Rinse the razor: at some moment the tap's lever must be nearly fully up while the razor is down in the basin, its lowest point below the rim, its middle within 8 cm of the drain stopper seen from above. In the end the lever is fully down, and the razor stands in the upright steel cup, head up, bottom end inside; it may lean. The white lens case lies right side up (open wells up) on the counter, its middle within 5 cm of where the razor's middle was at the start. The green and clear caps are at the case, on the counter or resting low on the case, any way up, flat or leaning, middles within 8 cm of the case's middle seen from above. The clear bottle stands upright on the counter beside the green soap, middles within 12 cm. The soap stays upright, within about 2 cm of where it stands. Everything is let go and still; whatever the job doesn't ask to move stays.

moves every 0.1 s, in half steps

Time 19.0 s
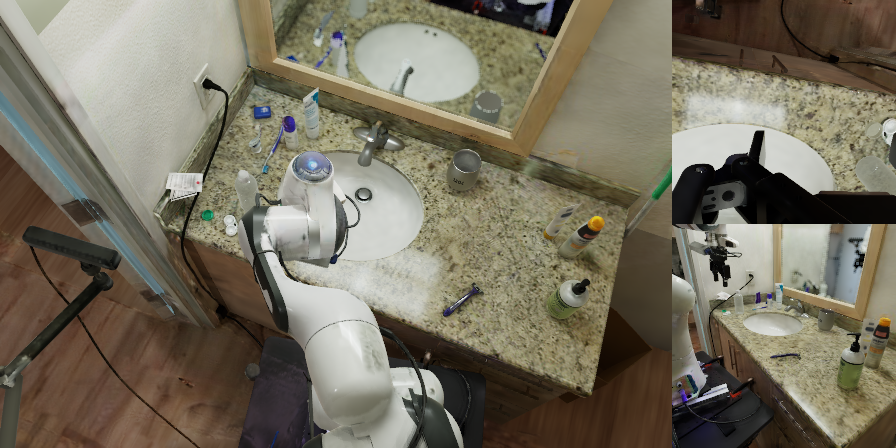C564 R469791380484599505404483520088e508702262

R483502527499494497472
R466502554500488496472
R444504592500482493476
R437504610501478491486
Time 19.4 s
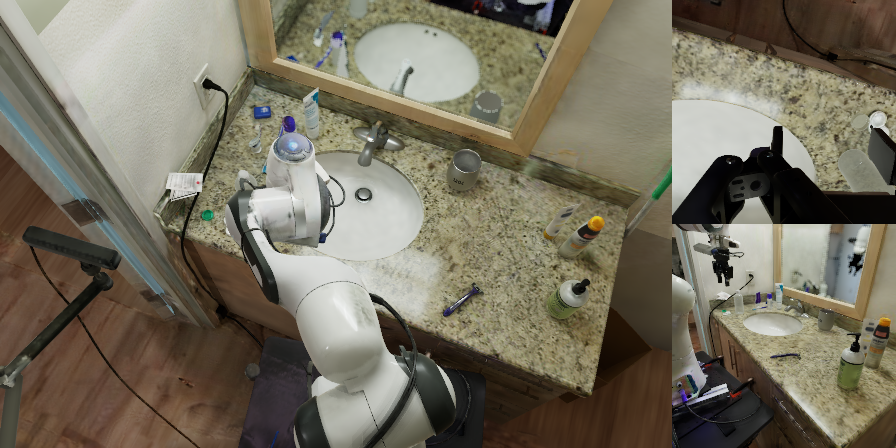C564 R461791392487599504401487510062e506698278

R430502617500476488500
R429502616500476488500
R432502615499480490500
R432504615498482492500
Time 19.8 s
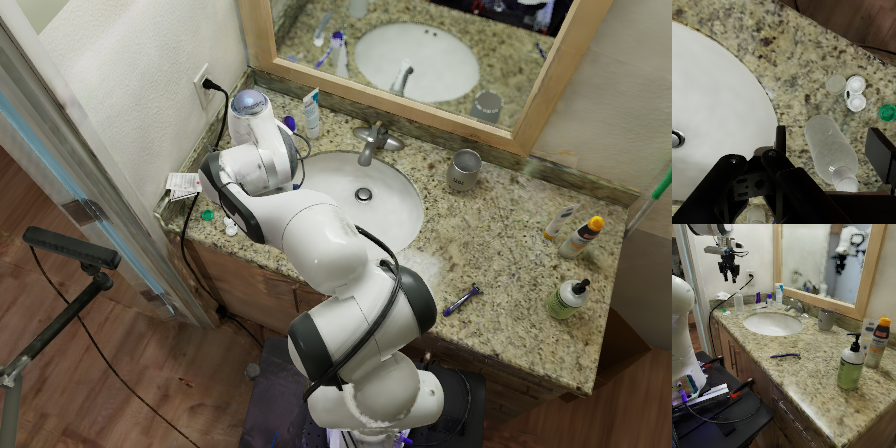C564 R446793416493600503400493493060e503699309

R433510614498480492500
R432514611496478491500
R449526584496480491500
R466534561498484492500
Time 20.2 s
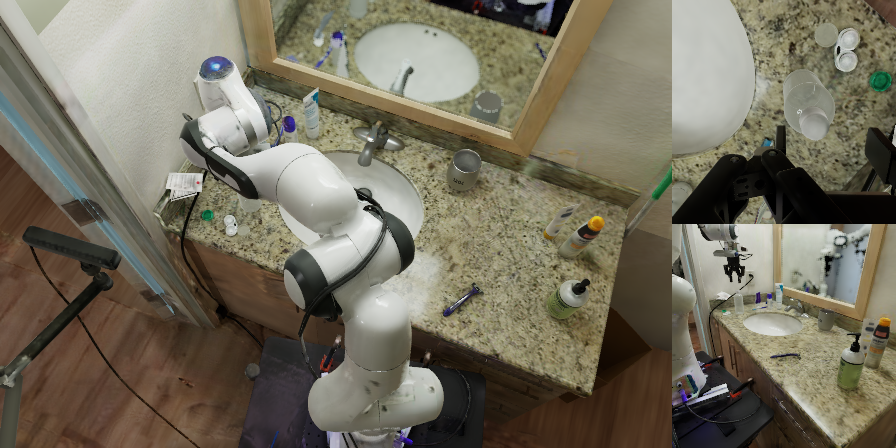C564 R435797434498600500402498479060e500709334

R486522526500490496500
R495504508
R503492499
R504496498
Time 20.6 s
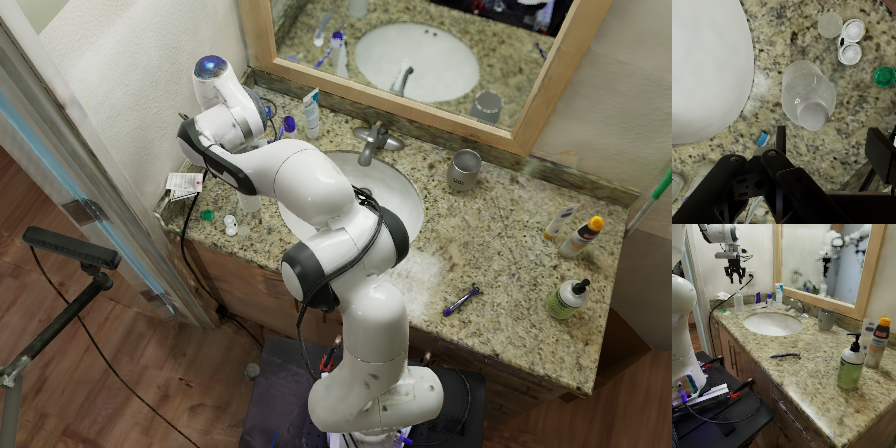C564 R433799437500600500403500475060e498712338

hold
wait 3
R503524499
R506550499
R502564501
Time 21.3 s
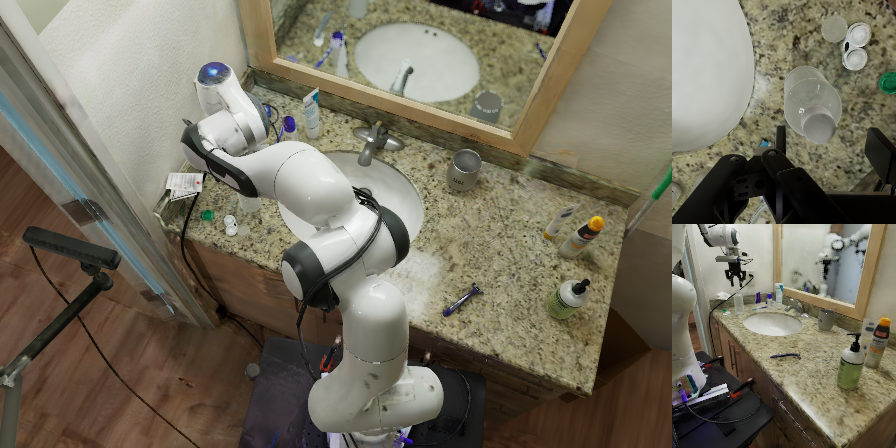C564 R434804437500600500403500475060e498712339

R501556503
R501534503
R501524503
R498512503
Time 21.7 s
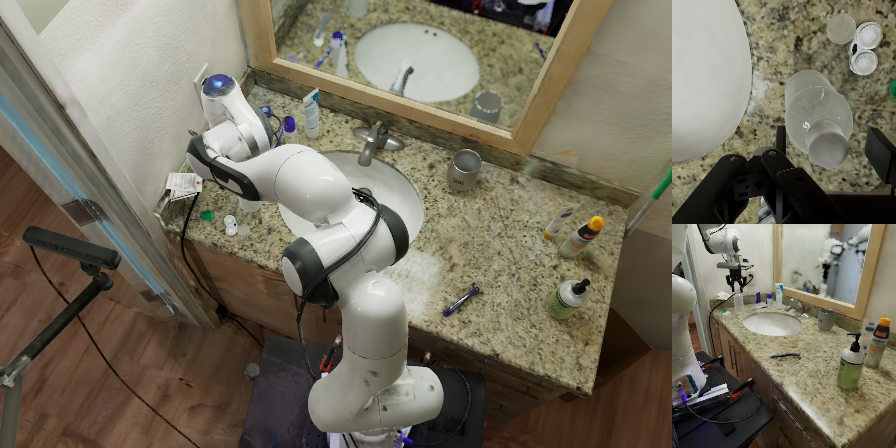C564 R434813437499600500403499475060e498713341

R498506503
R499502502501502498460
R499502502501502498460
R499502502501500498460
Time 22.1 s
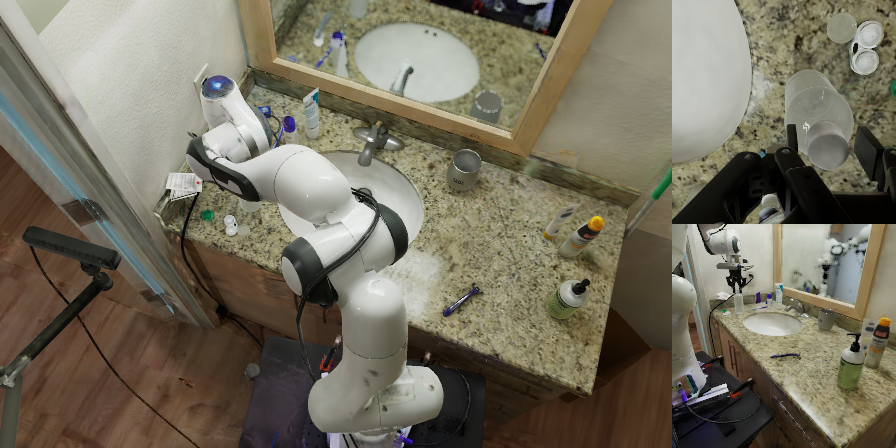C564 R434813437500600500403500475046e498713341

R499502502500500500460
R501502503500500500464
R499502502500500500472
R500482500500500500472
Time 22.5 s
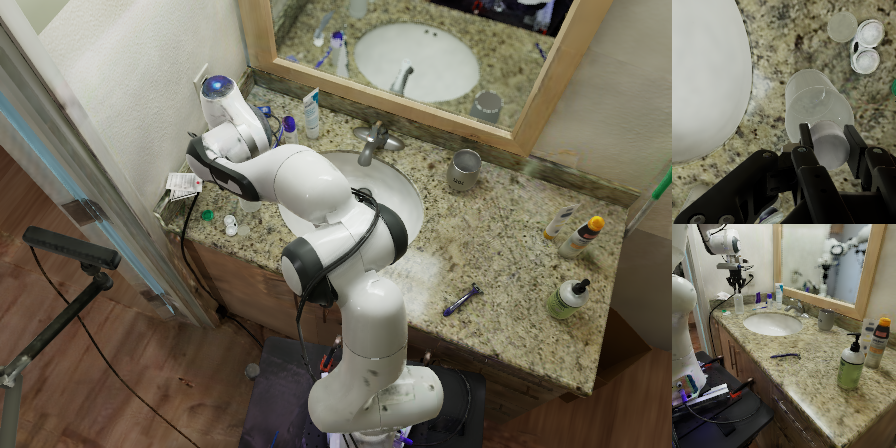C564 R434813437500600500403500475028e498713341

R500460500500500500472
R500442500
R498438496
R498466496
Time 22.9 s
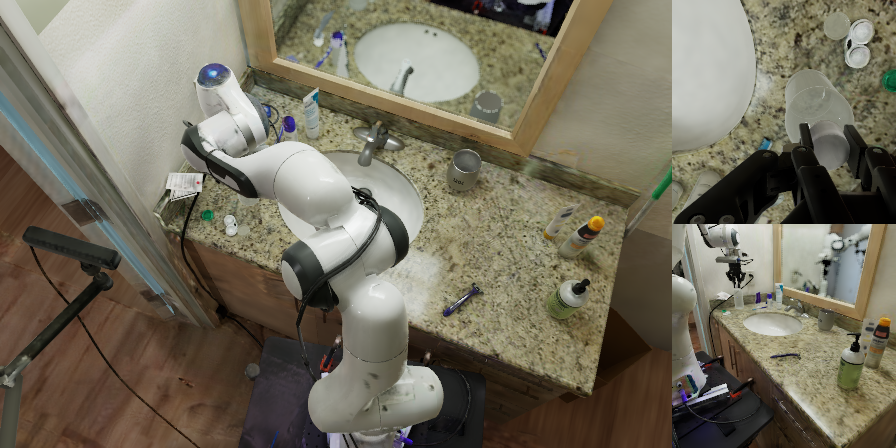C564 R434804437500600500403500476028e498712339

R499488497
hold
hold
R500494500
R500494500
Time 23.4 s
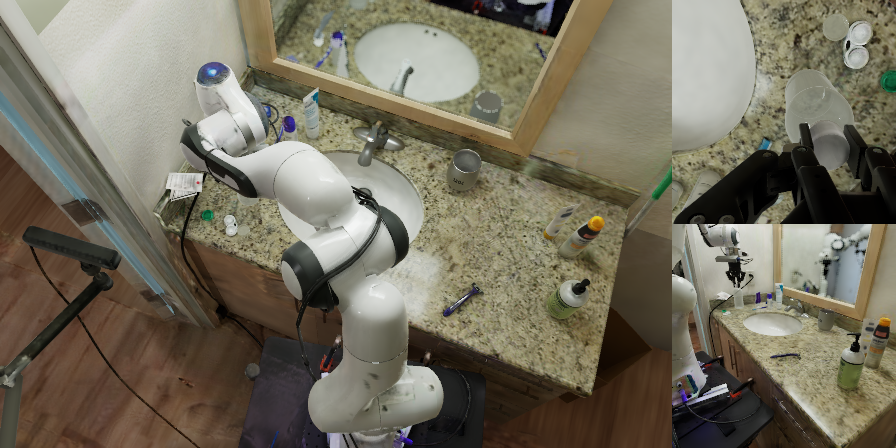C564 R434804437500600500403500475028e498712339

R500496500
hold
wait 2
R529494485500506500490
R556488472500510500490
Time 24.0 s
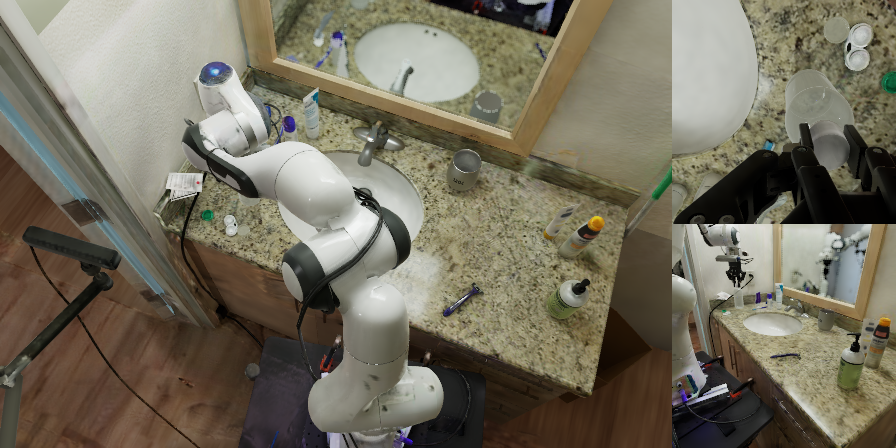C564 R437803435500600500402500478028e499710336

R594480453500516500490
R605480443502520501490
R615488438502522501490
R617492439502522501490
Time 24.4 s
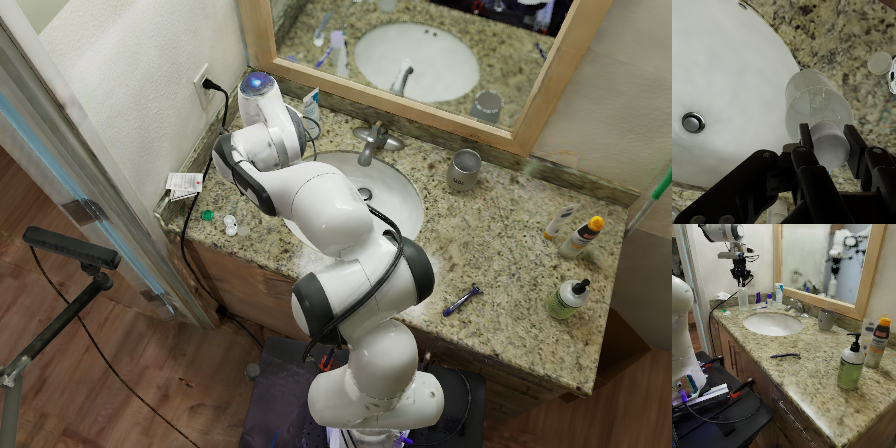C564 R460799424500600500400500493028e504701318

R615496438500522500490
R616498441502522501490
R614500440502522501490
R616502441502522501490
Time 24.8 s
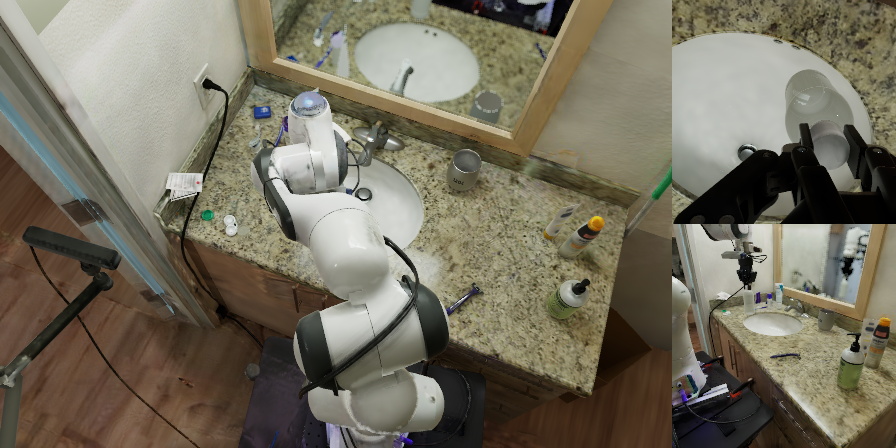C564 R481798413500600500400500508028e506697301

R616502441500522500490
R616502441500522500490
R616502441500522500490
R616500441502522501490
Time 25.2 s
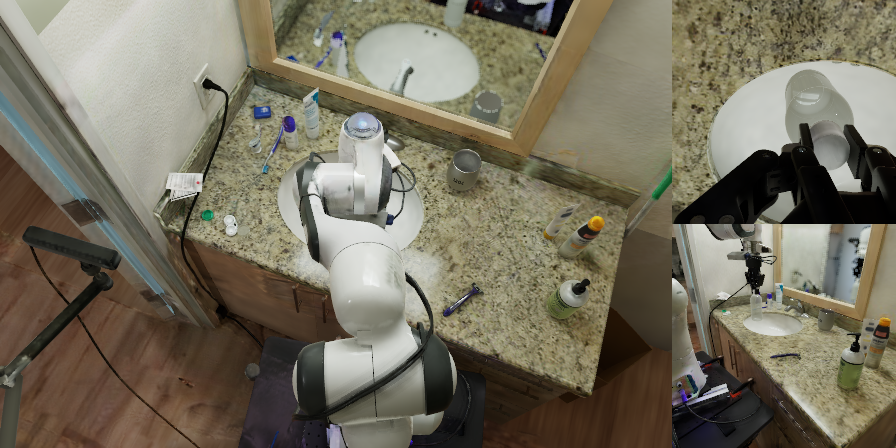C564 R509799399500600500404500527028e507697285

R617498439503522499490
R617500439501522498490
R617502439499520497490
R617502442500520500490
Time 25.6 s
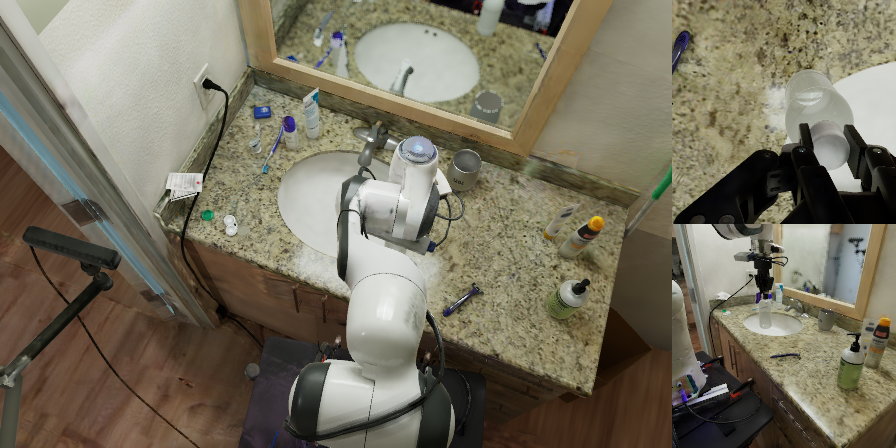C564 R530799388500600500409500541028e505698276

R620498441500522500490
R619498440500522500490
R619500440498522499490
R619502440498522499490
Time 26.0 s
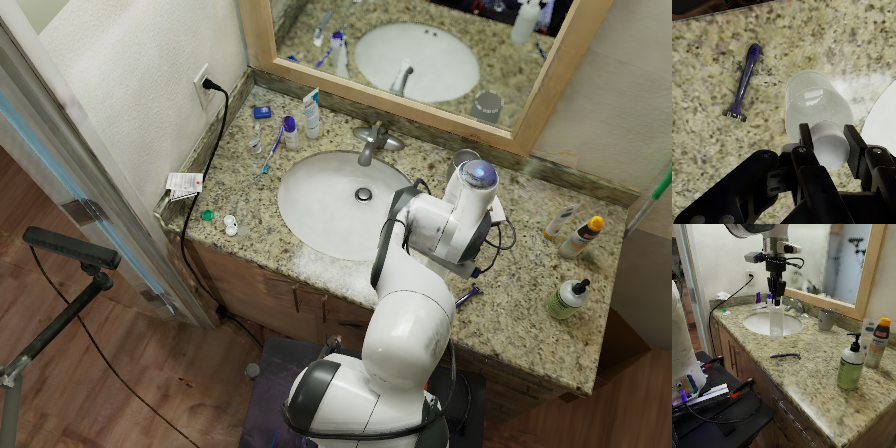C564 R558799374500600500419499558028e504699273

R619500440498520499490
R619500443500520500490
R621500444500522500490
R621500444499522497490
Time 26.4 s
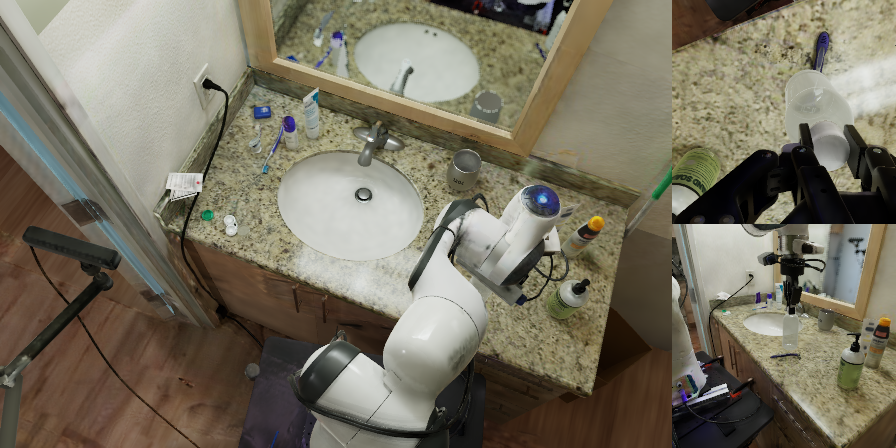C564 R583799362500600501429499571028e507698276

R618500445498520499490
R620500446498518499490
R622508442498518499490
R622514442498520499490
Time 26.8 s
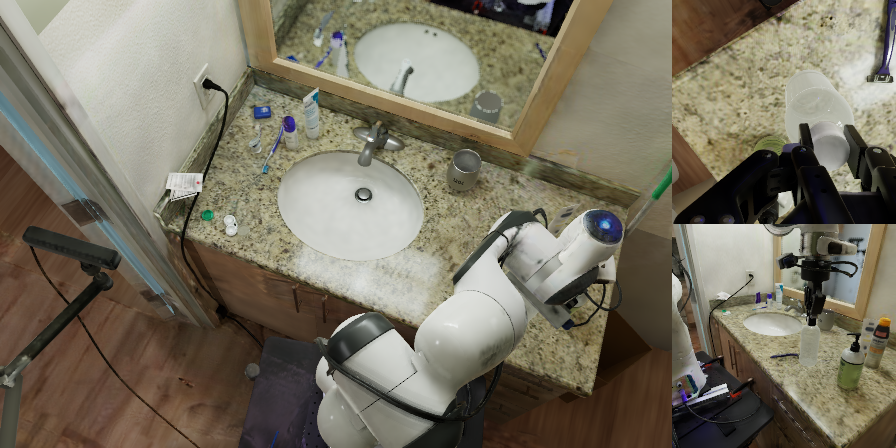C564 R608800349500600500441500581028e514697284

R605532451500522500490
R595544459500522500490
R553550479500512500490
R523546493
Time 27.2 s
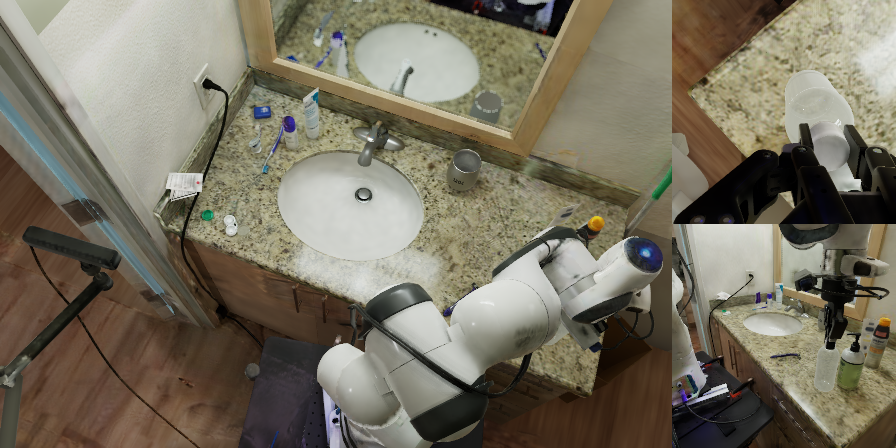C564 R623808341500600500451500587028e524697293

R502530504
R503524502
R504512500
R502504501
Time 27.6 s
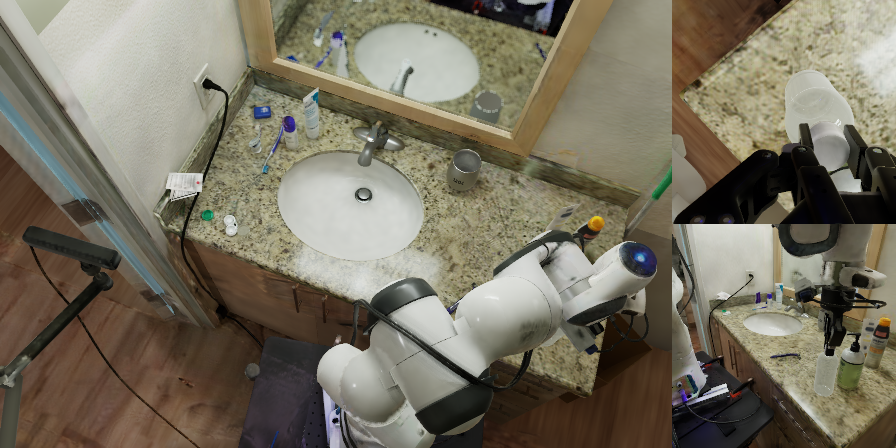C564 R623813342500600500451500587028e525697295

R502498501500498500530
R500498500500498500530
R500500500500500500530
R498502499500500500521
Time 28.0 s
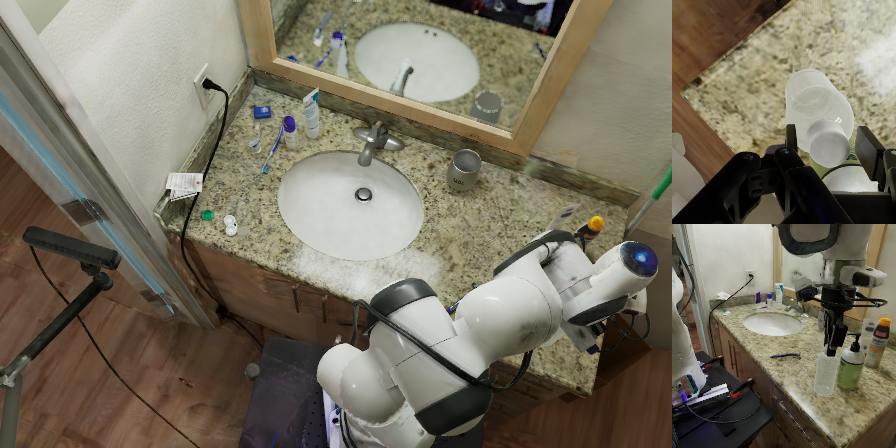C564 R623813342500600500450500587052e525697295

R500502500500500500511
hold
hold
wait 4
R500470500
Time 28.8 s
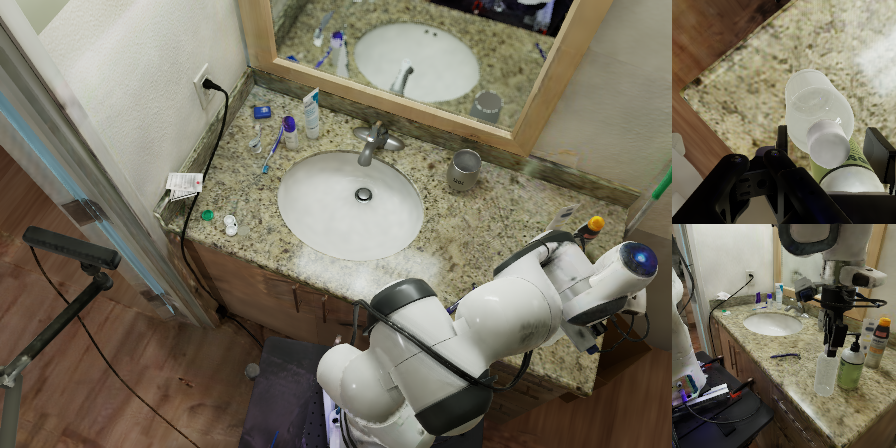C564 R624812342500600501450500587058e524697294

R500440500
R483402513504490498460
R468392525507480497460
R436428556509478496460
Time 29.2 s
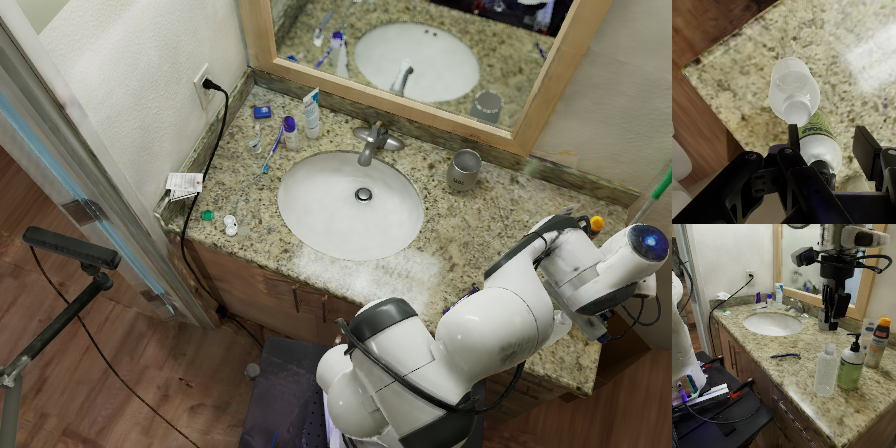C564 R619794347502600505442497581039e518696286

R417464575508480498460
R402506591507482497467
R405516589508486495477
R408522586508486495487
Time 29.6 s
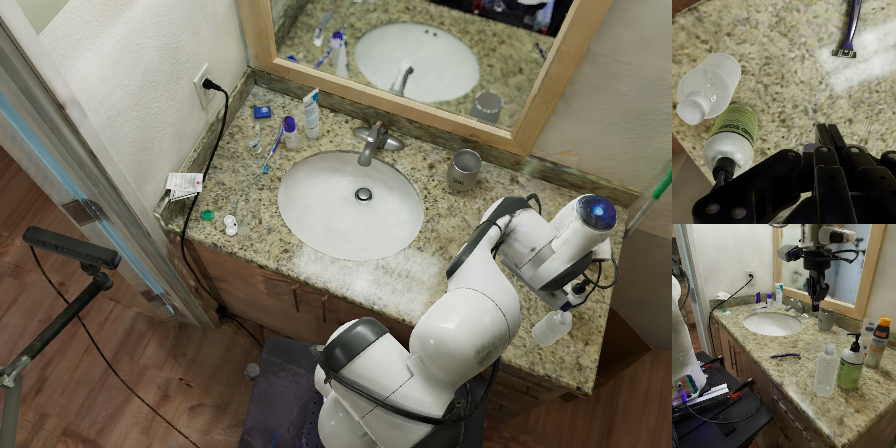C564 R600794365503599511431494573002e512697281

R406522587508484495500
R407522590508486495500
R408522589508486495500
R406522587508486495500
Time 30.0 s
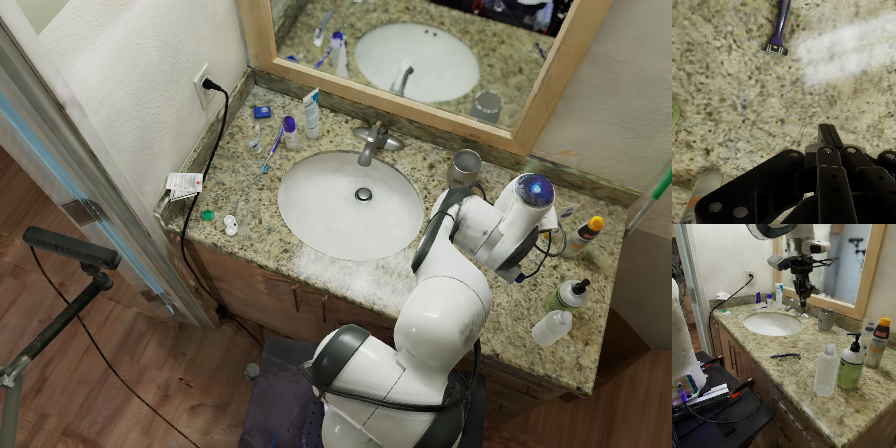C564 R580798384505599516423493564001e511697282

R408522589508486495500
R409524591508484495500
R410524590506484494500
R410522590506486494500
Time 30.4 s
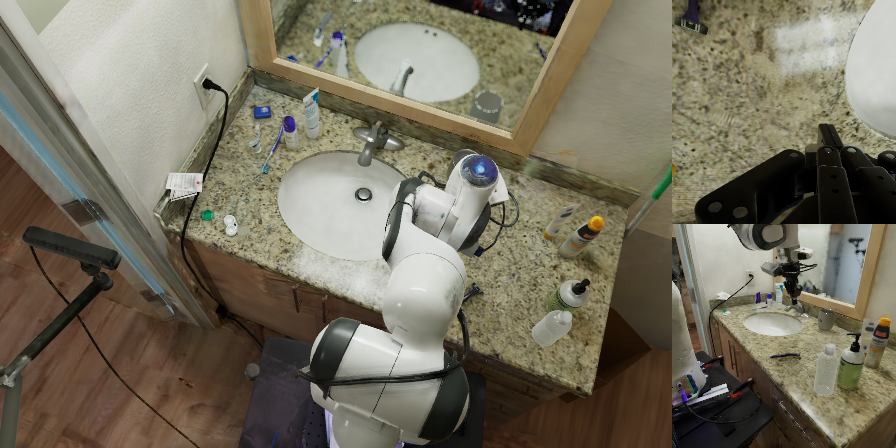C564 R563803400506597522416493554001e511696287

R410520590506486494500
R410522592506486494500
R410524592507486493500
R410522592507486493500
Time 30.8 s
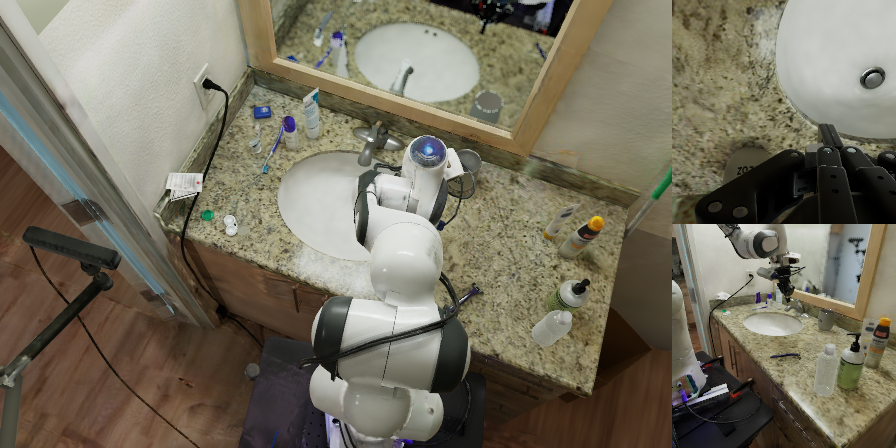C564 R541808422508596528410495543001e513697300

R410522590507486493500
R412520591506486494500
R413522592505486492500
R420526596505486492500
